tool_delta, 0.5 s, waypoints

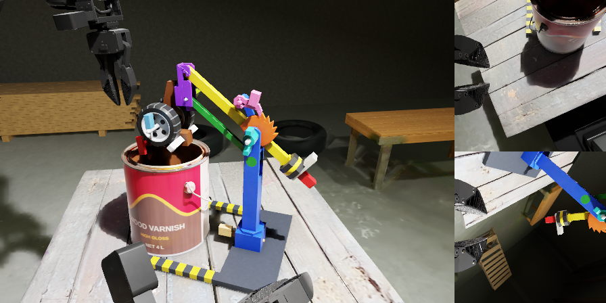R 88 334 325, 69 12 72, 56 -71 -42, 33. L -254 226 796, 9 100 -2, -95 10 30, 22. Camera 467, 0 41 91, 100 0 0

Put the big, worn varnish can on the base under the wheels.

done
